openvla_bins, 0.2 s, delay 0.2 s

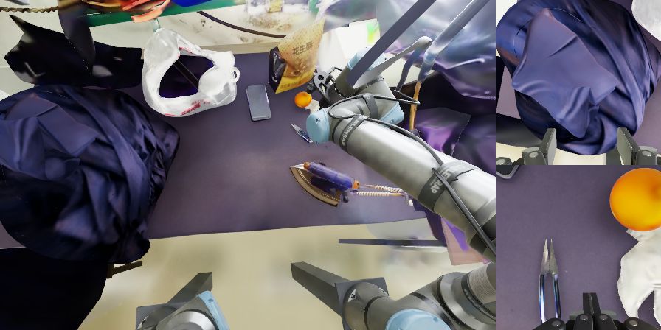R 251 -164 794, -12 24 96, 74 -63 24, 1. L -411 -111 304, -22 27 94, 94 -18 28, 60. Camera 745, 4 -32 -95

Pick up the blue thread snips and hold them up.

126 136 127 128 128 128 119 128 128 128 128 128 128 174
